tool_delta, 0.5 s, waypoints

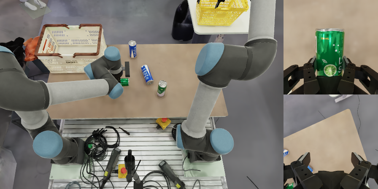R 354 622 833, -1 100 -1, 92 0 -38, 85. L -141 967 547, 0 100 -1, 7 -1 -100, 50. Camera 1045, 1 90 43, 100 -1 0

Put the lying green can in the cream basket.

R500500500500500500501 L465476363500501503460
